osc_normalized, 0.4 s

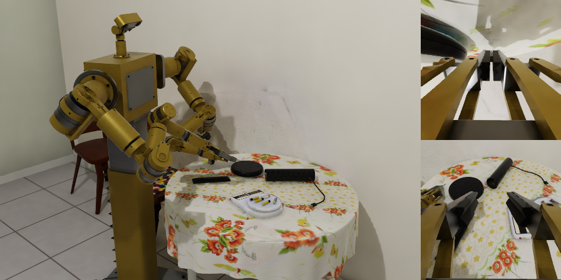R 405 32 173, 57 61 -55, 74 -68 0, 48. L 354 328 31, 54 74 -40, -81 59 0, 4. Camera 929 -1620 875, -32 88 -34, 94 34 0

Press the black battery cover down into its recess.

[0.002, 0.000, 0.002, 0.007, 0.009, -0.004, -0.09, 0.001, 0.000, 0.003, -0.001, 0.003, 0.005, 0.56]
